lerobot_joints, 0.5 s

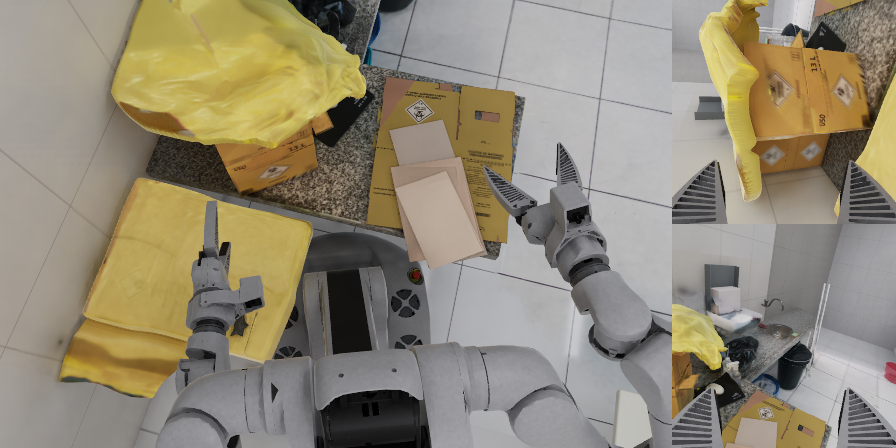R joints -129 -36 103 -165 123 -68 -23, 360 -317 563, 93 9 -36, 16 -97 16, 119. L joints 153 -18 -13 -164 82 -21 -25, 367 255 359, 94 0 -35, -35 -2 -94, 119. Camera -46 30 1442, 34 -1 -94, -9 -100 -2
{"right_j1.pos": -128.9, "right_j2.pos": -35.7, "right_j3.pos": 103.2, "right_j4.pos": -165.3, "right_j5.pos": 123.3, "right_j6.pos": -68.4, "right_j7.pos": -22.5, "right_grip.pos": 99, "left_j1.pos": 152.6, "left_j2.pos": -18.0, "left_j3.pos": -13.0, "left_j4.pos": -163.6, "left_j5.pos": 81.7, "left_j6.pos": -21.0, "left_j7.pos": -25.5, "left_grip.pos": 99}

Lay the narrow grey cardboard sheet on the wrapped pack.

{"right_j1.pos": -133.2, "right_j2.pos": -29.0, "right_j3.pos": 81.7, "right_j4.pos": -156.9, "right_j5.pos": 118.0, "right_j6.pos": -55.0, "right_j7.pos": -18.2, "right_grip.pos": 99, "left_j1.pos": 152.6, "left_j2.pos": -18.0, "left_j3.pos": -13.0, "left_j4.pos": -163.6, "left_j5.pos": 81.7, "left_j6.pos": -21.0, "left_j7.pos": -25.5, "left_grip.pos": 99}
